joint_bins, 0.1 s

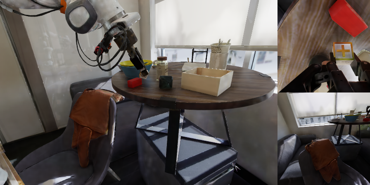R joints 69 36 -105 -129 52 140 -7, 522 -309 66, 38 -30 -88, 80 58 15, 30. Camera 73 -610 186, 75 56 -36, 58 -81 -5

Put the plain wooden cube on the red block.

120 125 130 136 124 113 138 0
